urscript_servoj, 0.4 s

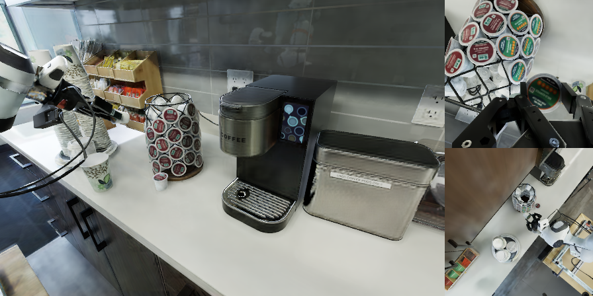R joints 9 -30 9 -155 -67 161 63, 488 138 229, 75 -14 -65, -8 95 -30, 48. Camera 171 -542 462, 70 54 -47, 60 -80 -3
servoj([0.1486, -0.5171, 0.1564, -2.7014, -1.1665, 2.8081, 1.1006])
rq_move(118)

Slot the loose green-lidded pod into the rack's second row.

servoj([-0.0094, -0.5713, 0.2802, -2.7365, -1.3890, 2.8002, 1.6298])
rq_move(170)
